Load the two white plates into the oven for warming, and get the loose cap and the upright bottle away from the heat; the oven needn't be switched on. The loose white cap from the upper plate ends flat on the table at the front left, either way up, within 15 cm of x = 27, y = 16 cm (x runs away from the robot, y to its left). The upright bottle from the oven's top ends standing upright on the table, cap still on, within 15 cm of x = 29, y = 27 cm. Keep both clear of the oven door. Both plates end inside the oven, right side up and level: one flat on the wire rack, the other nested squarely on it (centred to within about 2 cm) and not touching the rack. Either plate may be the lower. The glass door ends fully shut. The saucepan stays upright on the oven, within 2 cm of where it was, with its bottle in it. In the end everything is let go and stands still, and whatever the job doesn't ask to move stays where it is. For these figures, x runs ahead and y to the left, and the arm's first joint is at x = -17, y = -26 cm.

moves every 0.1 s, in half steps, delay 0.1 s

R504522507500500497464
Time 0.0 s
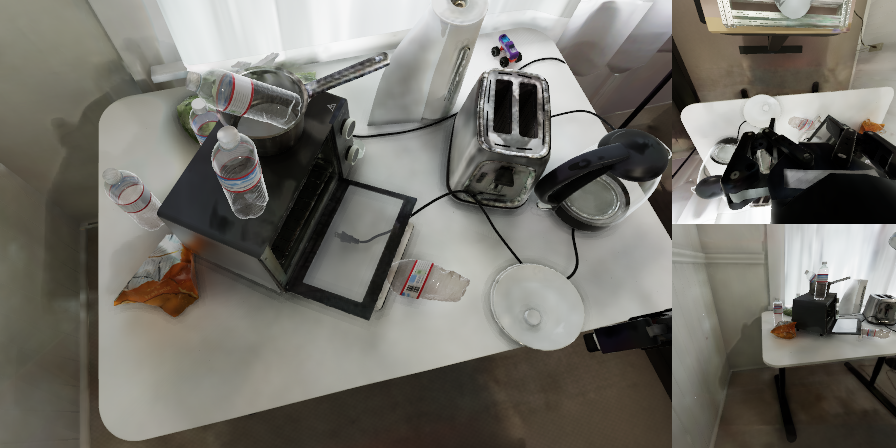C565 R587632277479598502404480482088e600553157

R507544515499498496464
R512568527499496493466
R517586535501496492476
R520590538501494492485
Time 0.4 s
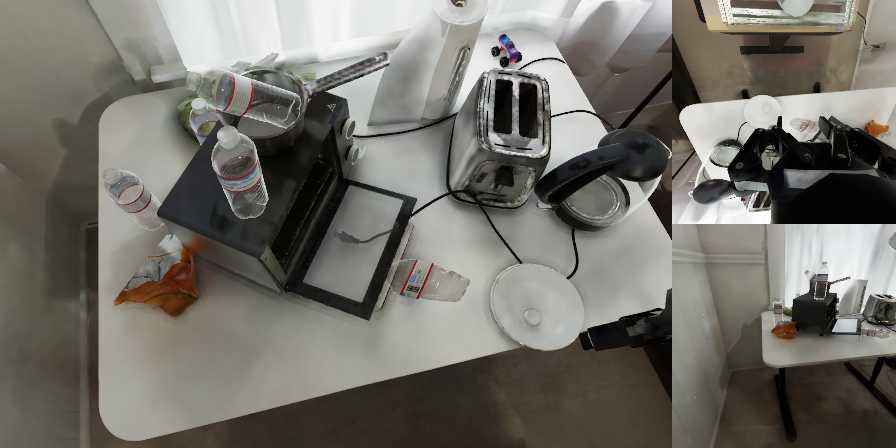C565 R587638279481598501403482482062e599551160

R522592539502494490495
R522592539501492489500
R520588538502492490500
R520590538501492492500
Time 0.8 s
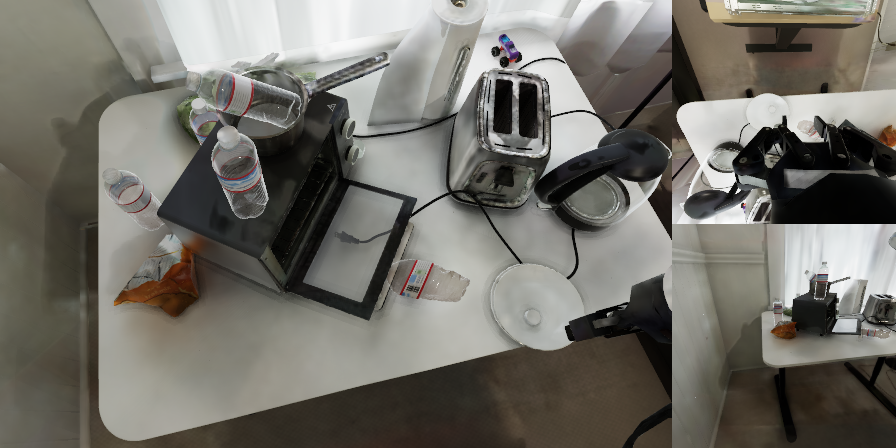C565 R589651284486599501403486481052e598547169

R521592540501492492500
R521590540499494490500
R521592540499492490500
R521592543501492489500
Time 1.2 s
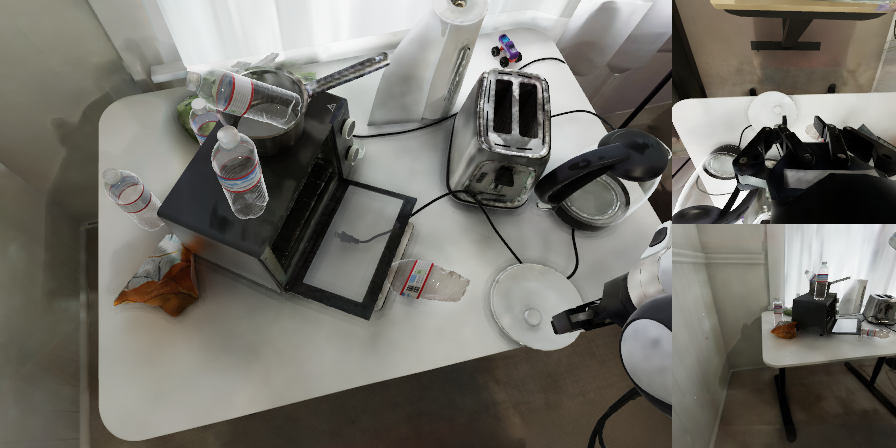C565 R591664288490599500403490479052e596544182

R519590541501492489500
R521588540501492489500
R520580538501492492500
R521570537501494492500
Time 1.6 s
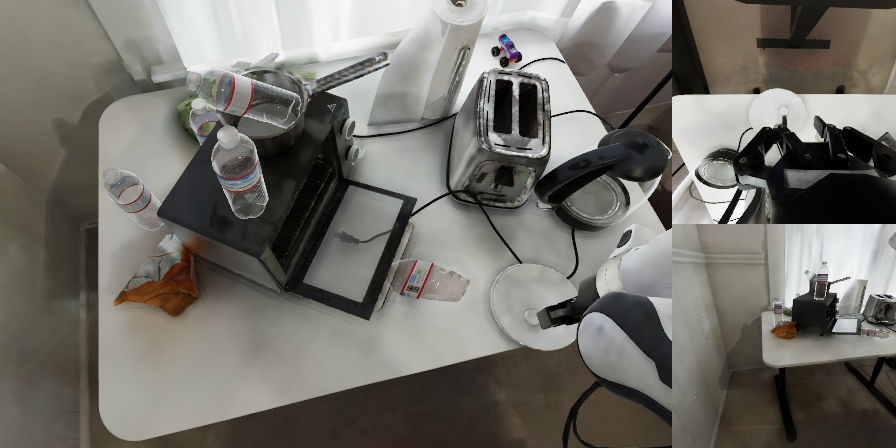C565 R593677293495600500403495477052e594543196

R520556536500494494500
R516542531500496494500
R512532529502496496500
R511526528
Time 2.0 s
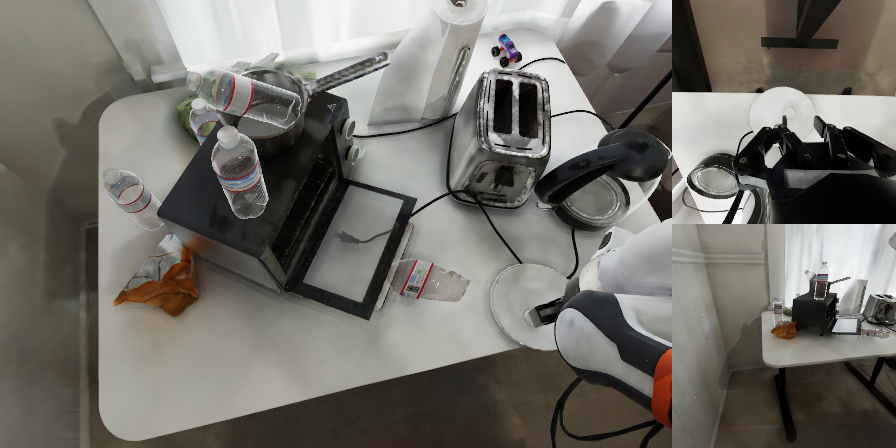C565 R595686295498600499403498475052e592544206

R508522525
R508520522502496499500
R507518520
R505518522
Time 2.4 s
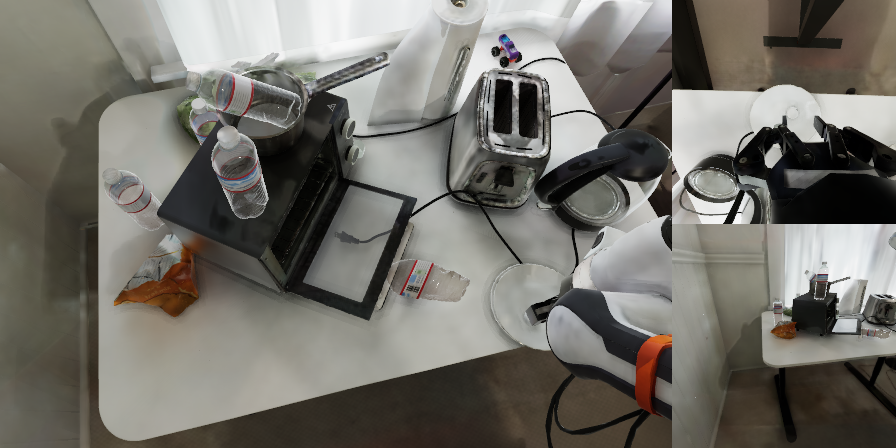C565 R596689297499600499403499475052e591544211

R505518522503498500500
R504512520
R504506517
R503502516
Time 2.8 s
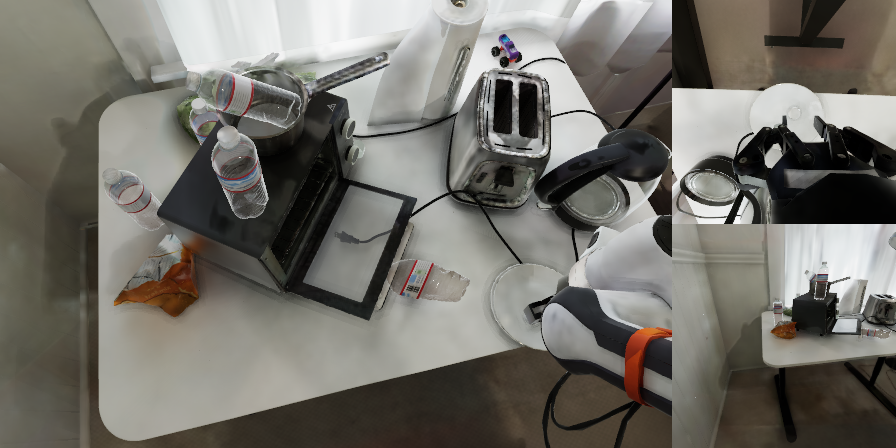C565 R596692298500600499403500474052e590545214

R502498514
R502498514
R503498513
R502500512
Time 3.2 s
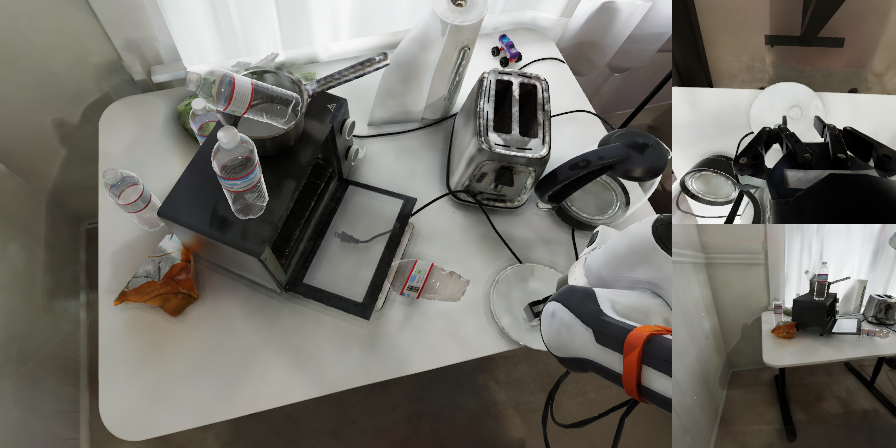C565 R596692299500600499403500474052e590545215

R501500507
hold
hold
hold
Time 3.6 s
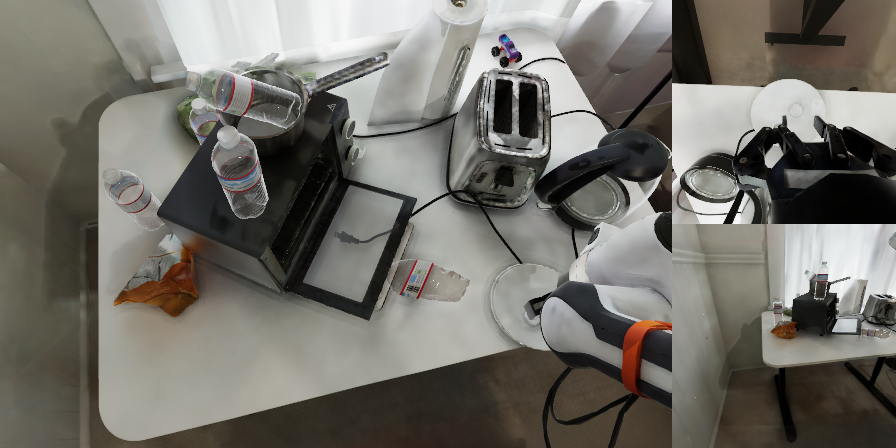C565 R597692300500600500404499474052e590545216

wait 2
R502522499
R500540497
R502546496
R502550493
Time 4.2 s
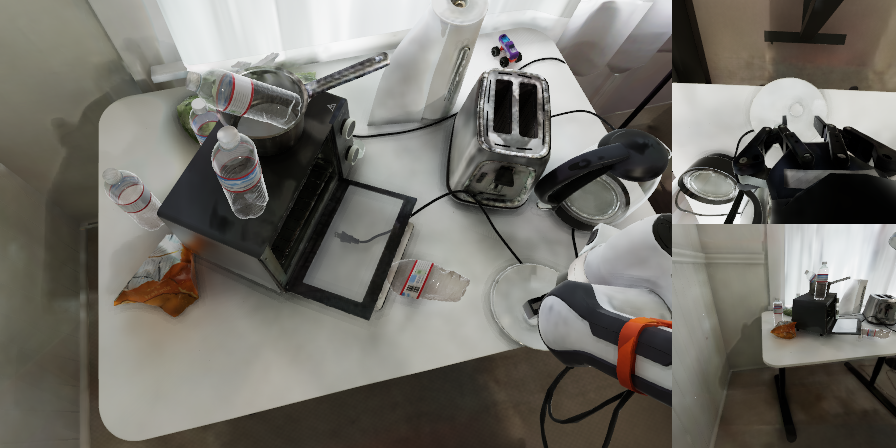C565 R597694300499600500404499474052e589546218

R499546493
R498538494
R496532495
R495524497
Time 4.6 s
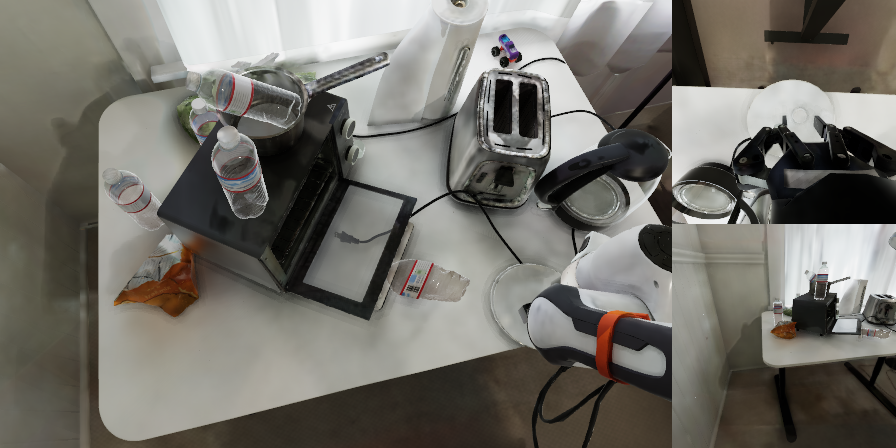C565 R598701300500600500403500474052e588548224

R495520497
R493520498
R492520499
R492520499
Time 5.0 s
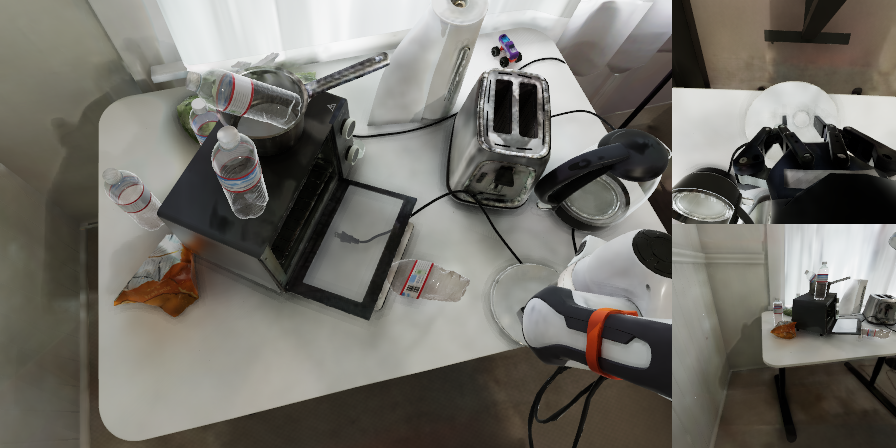C565 R598704299500600500403500474052e587549227

R493514501
R494508500
R496504501
R494502500
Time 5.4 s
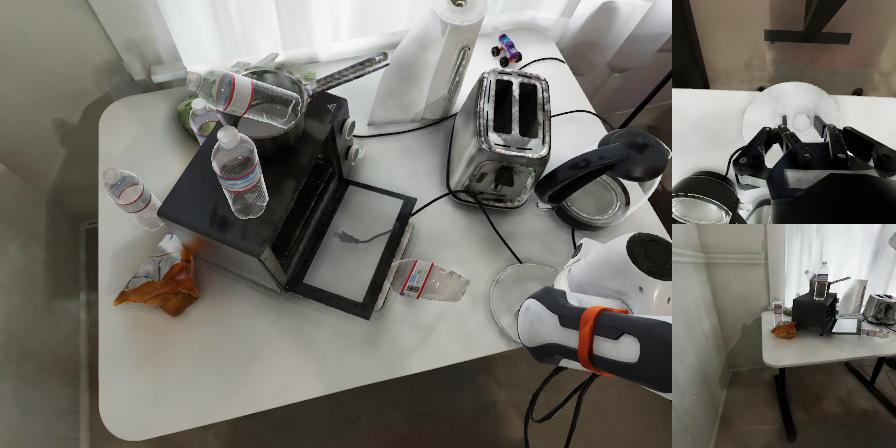C565 R598706299500600500404500474052e586550229

R494500500500498500460
R494500500500498500460
R496500501500500500460
R500500500500500500460
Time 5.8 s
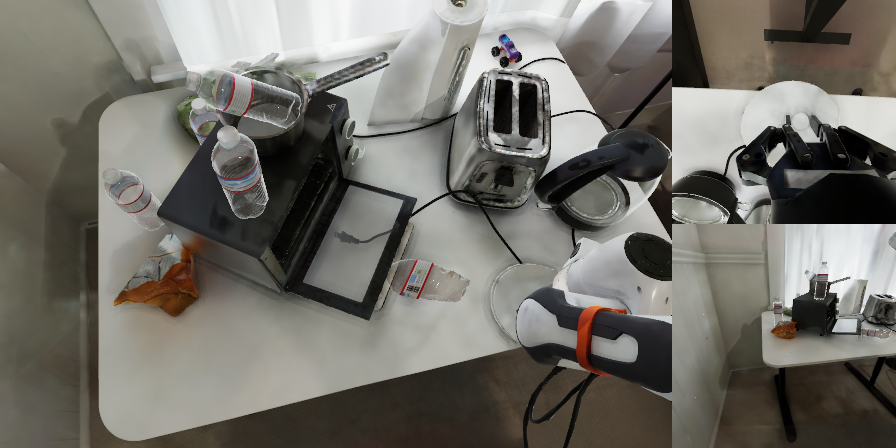C565 R597706299500600500404500473036e586550229

R502500499500500500469
R502500499500500500474
R502500499500500500474
R502500499500500500474
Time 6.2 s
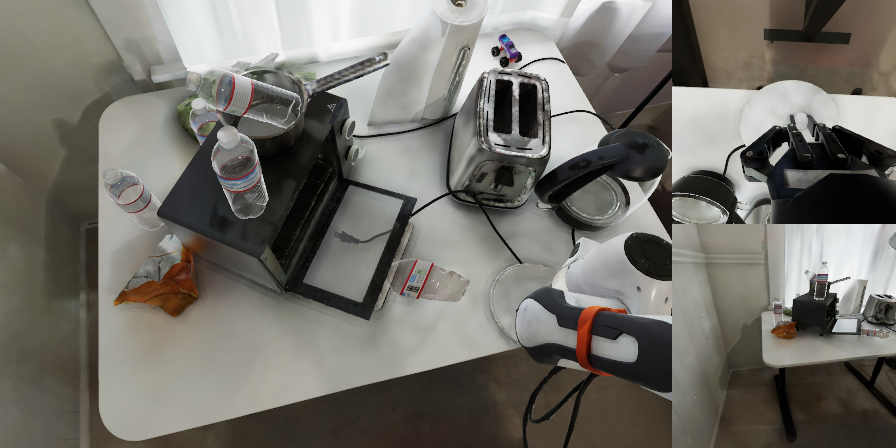C565 R597706299500600500404500473027e586550229

hold
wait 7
R500472497
R500444497
R488402495
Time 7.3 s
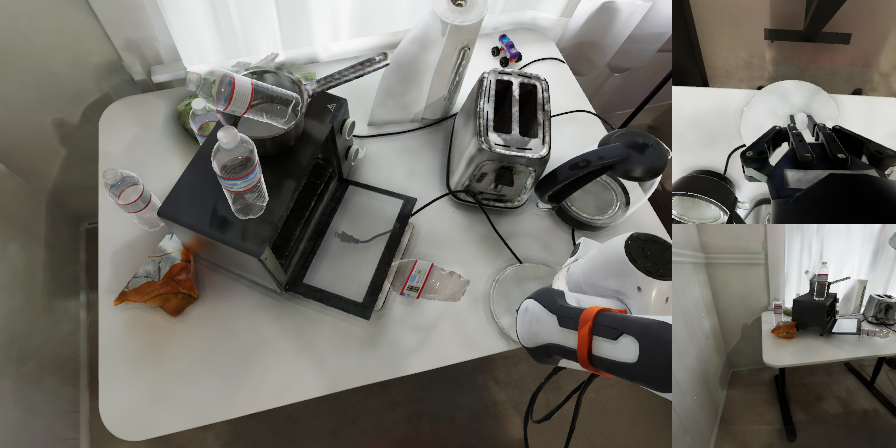C565 R597705300500600500404500472027e587550228

R472364489498502501490
R448368482498500501490
R425386474498498501490
R411412466498498501490
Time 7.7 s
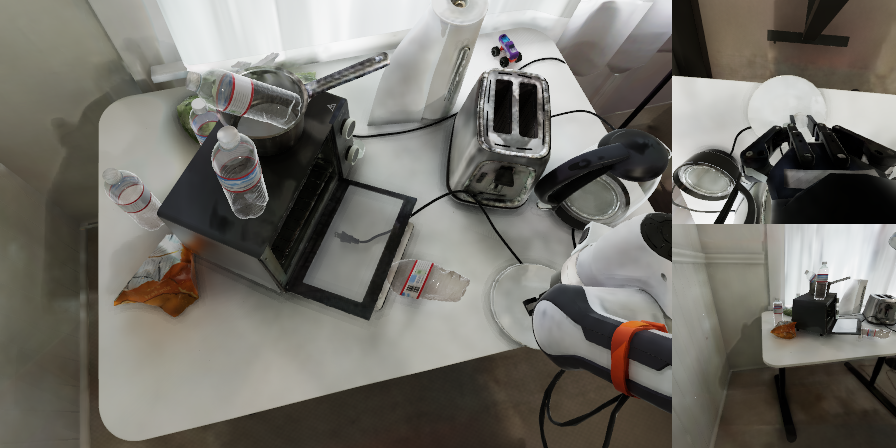C565 R594691301501600501405501470027e589546216

R429448466
R425470464496498501490
R422484464496498501490
R408490463496496501490
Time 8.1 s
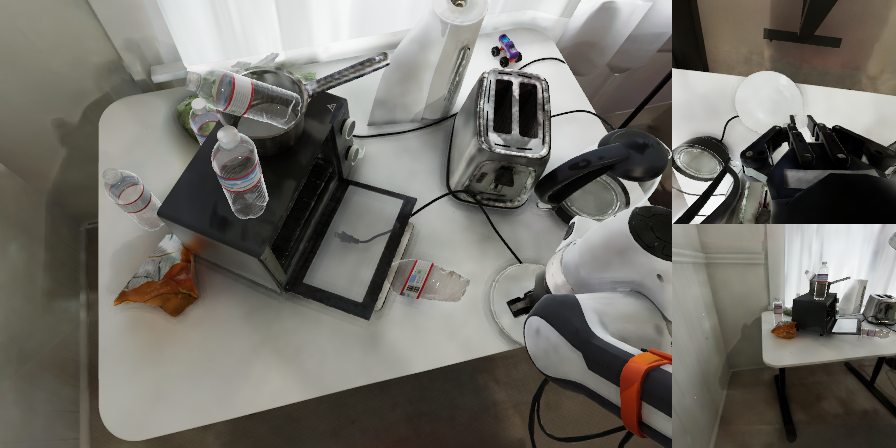C565 R583683299500600502406501466027e590544207

R425490467
R422490467497498500490
R417490468497498500490
R408490466497496500490
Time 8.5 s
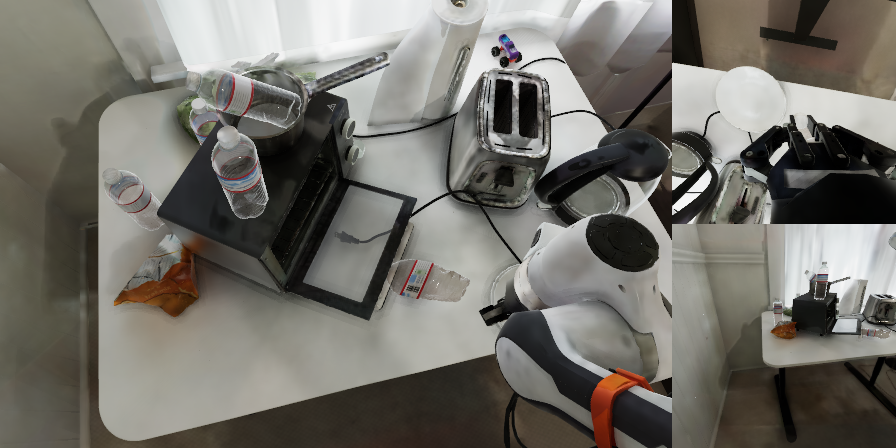C565 R572683296500600501407501462027e588543206

R424490470
R422490470496498501490
R419490469496498501490
R409490467496498501490
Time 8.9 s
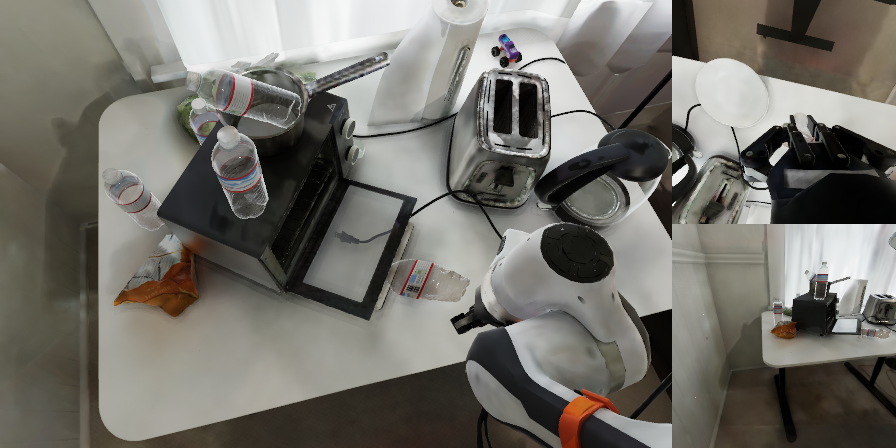C565 R560683294501600502409501458027e587543205

R423492471
R421492472496500501490
R417492473496498501490
R406494475496498501490
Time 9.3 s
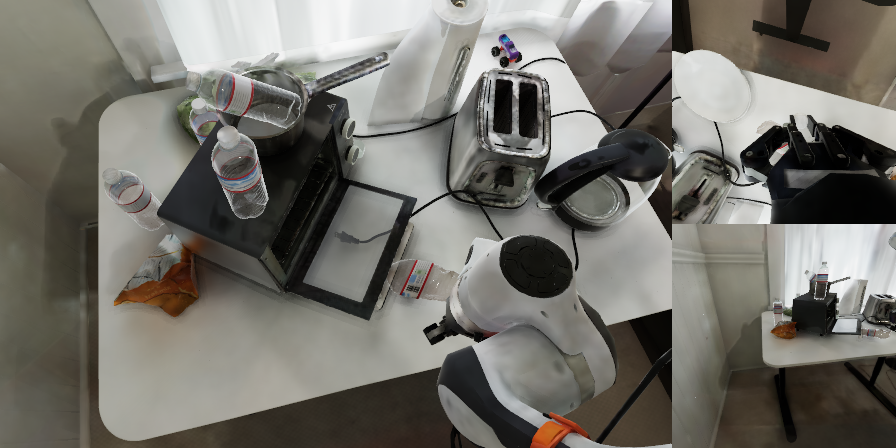C565 R549683290500600502411501454027e585543205

R422494479
R418496481494500500490
R415498480494498500490
R402498478494498500490
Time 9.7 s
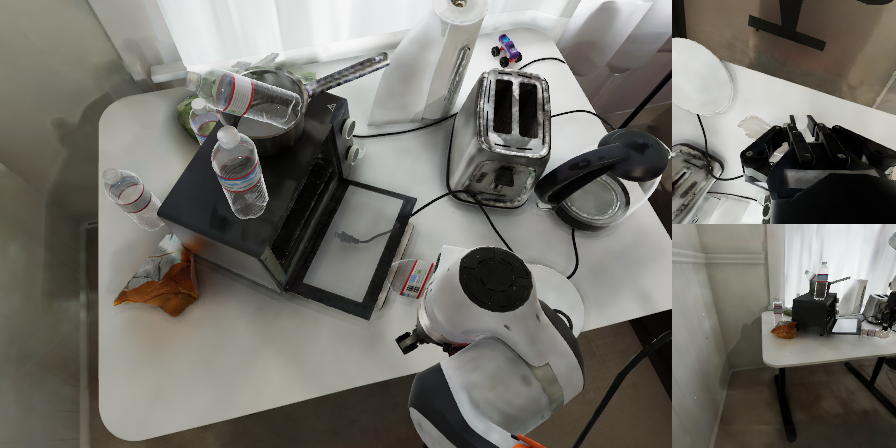C565 R538682288500600503413501451027e583543205

R419500479494500500490
R417500479493500498490
R414500479493498498490
R404498477493498498490
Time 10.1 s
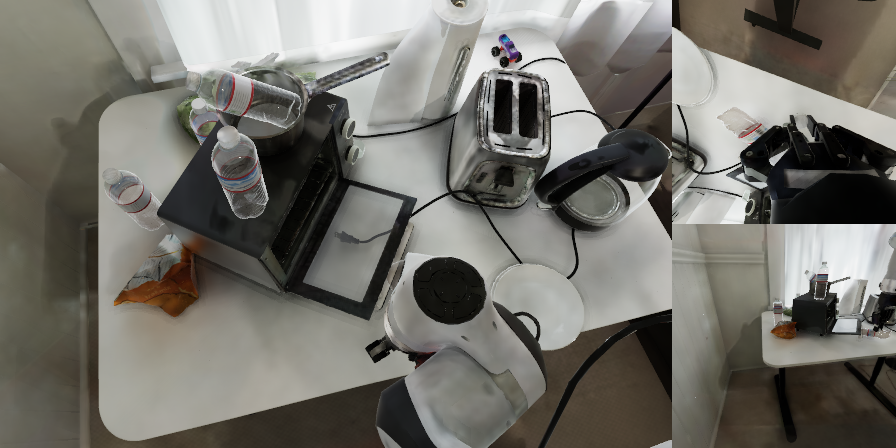C565 R526682285499600503415501447027e580544207

R421498481493500498490
R419500479493500498490
R415500478493498498490
R406498475493496498490
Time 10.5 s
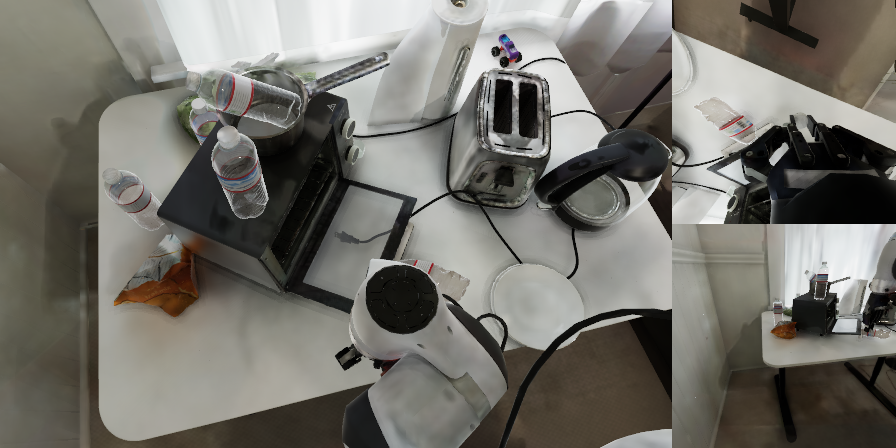C565 R514682283499600503417501444027e576545210

R421498478493498498490
R418500478492500496490
R417500479493500495490
R406500475493498495490
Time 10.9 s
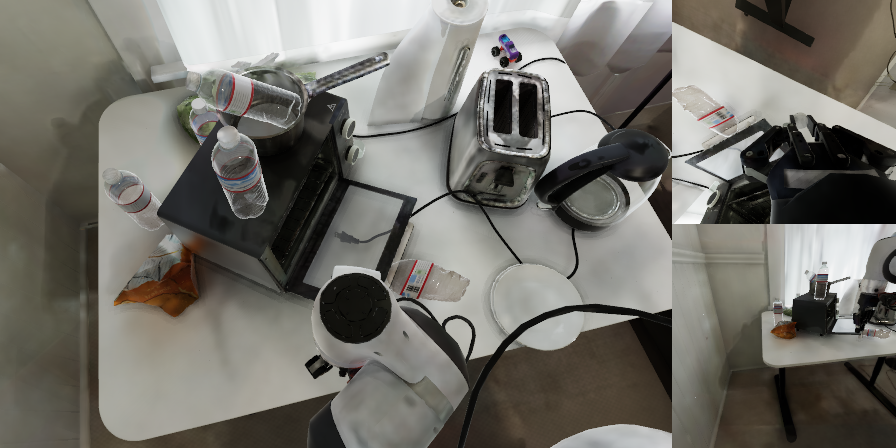C565 R503682281498600502420500440027e572546213

R422500479495498497490
R422504479496498495490
R421508481496498495490
R409510480495496494490
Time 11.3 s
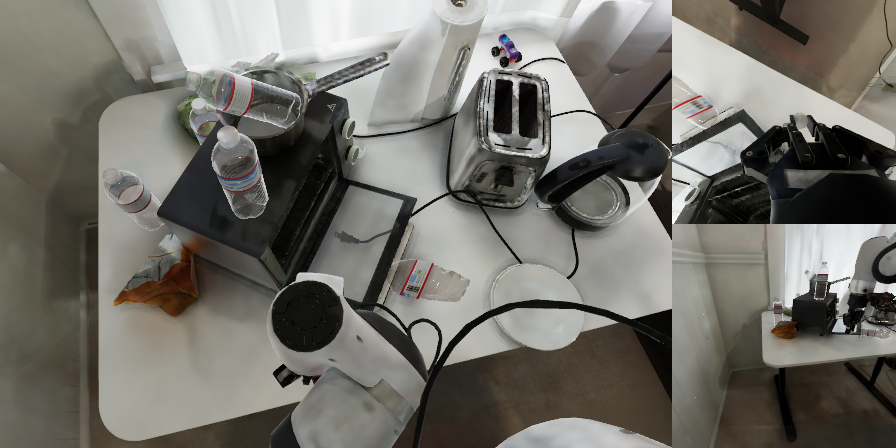C565 R491682278497600502422499437027e567548216

R428510483496498493490
R441534487496500493490
R454560489498500494490
R458578491498500494490
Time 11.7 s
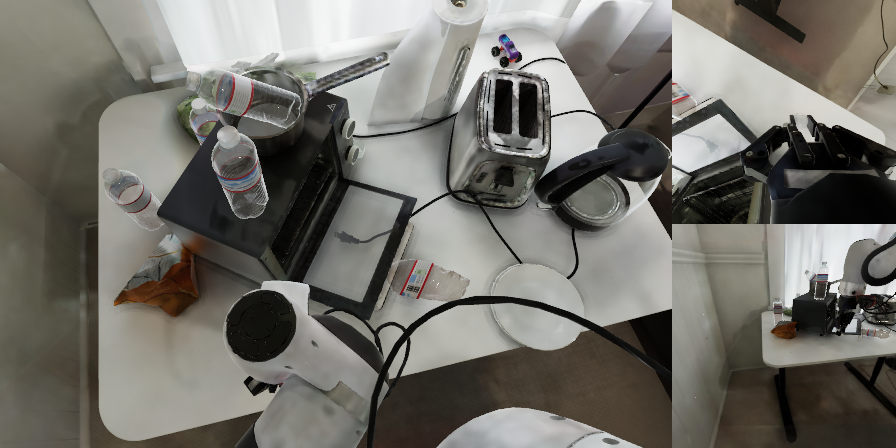C565 R481685276498600501424499435027e561551220

R464564494
R472564498
R480558501
R484554503
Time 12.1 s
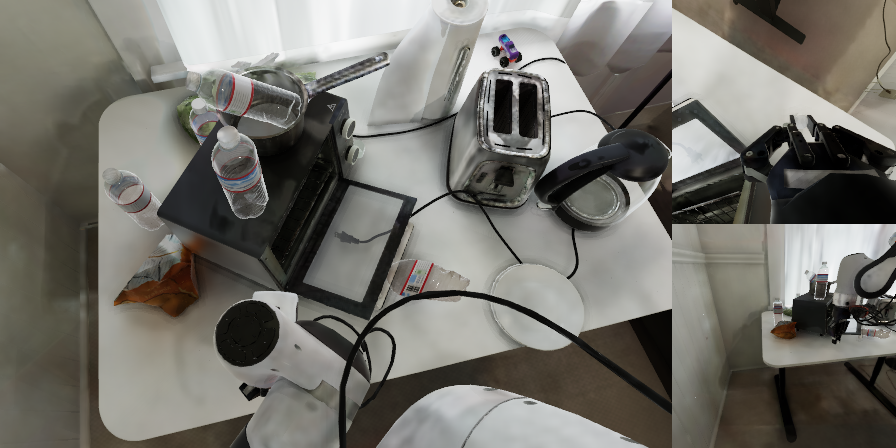C565 R478695274499600499426499433027e556555225

R488550505502506499490
R491542505503506497490
R491534505503506497490
R491526505
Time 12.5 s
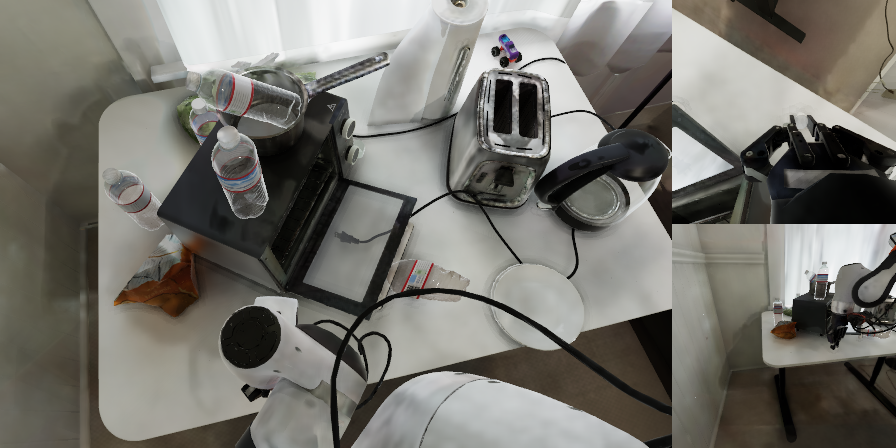C565 R477702274499600499425498434027e553558229

R491522505
R491522505
R493522504
R493522504
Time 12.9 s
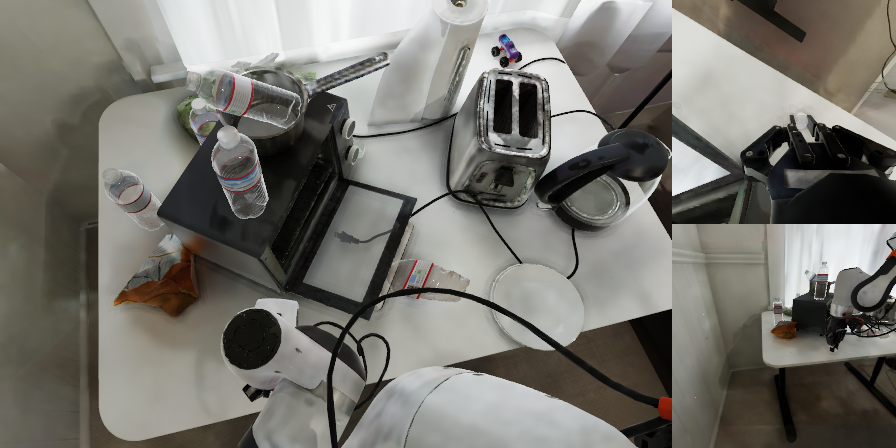C565 R477705274499600499425498434027e551560230

R493518504
R494512505
R494506505
R494504505
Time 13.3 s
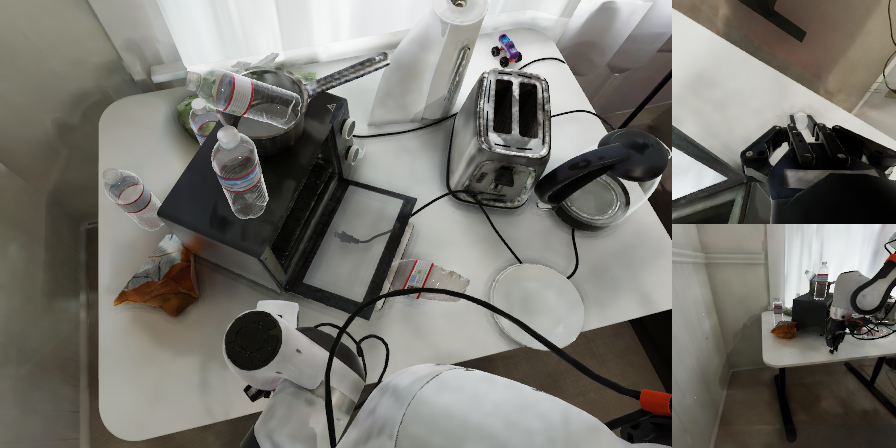C565 R477707274499600498425498434027e550561231

R494502505
R495502504
R494502502
R496502501
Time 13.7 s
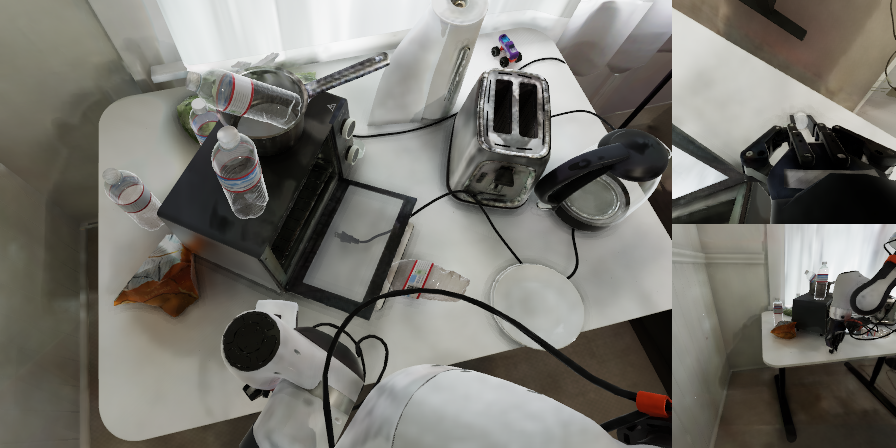C565 R476707275500600500424499435027e549561231

hold
hold
hold
R503502500
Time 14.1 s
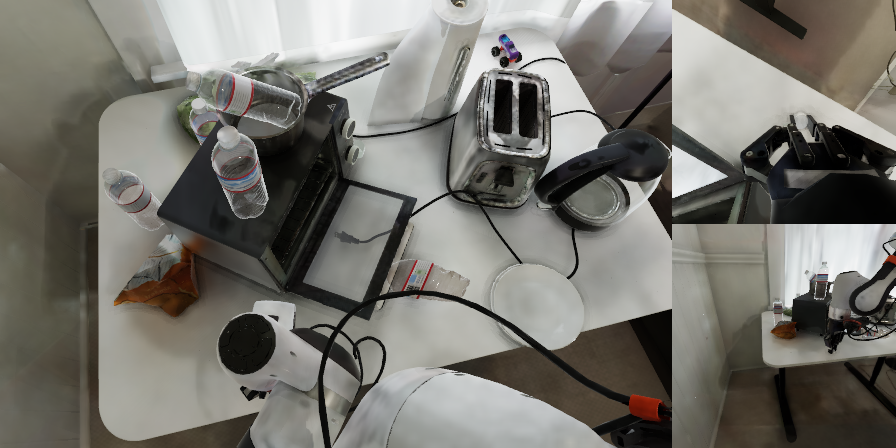C565 R476708275500600500424500435027e549562231

R504502499
R504502499
R504502499
R504502499
R504502499
R504502499
R504502499
R504502499
R504502499
R504502499
R504502499499498498522
R504502499499498498522
R504502499499498498522
R500498500500500500514
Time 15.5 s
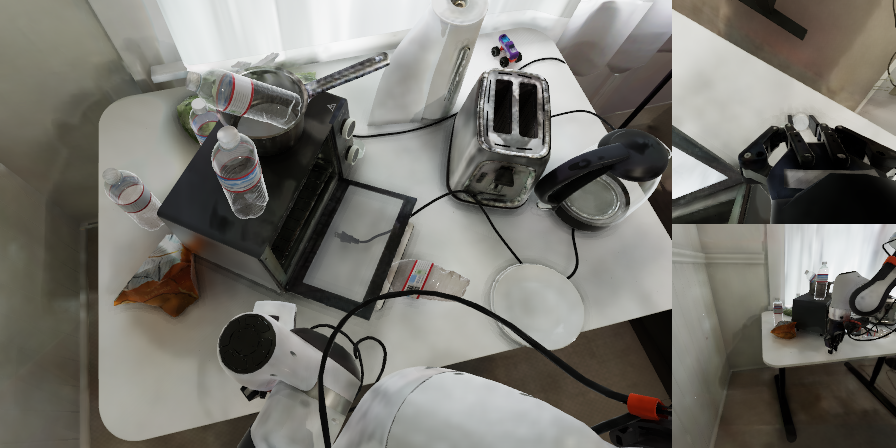C565 R476708275501600500424500435038e548562231

R496496498498498501505
R495494497
R495494497
R495494497
R495494497
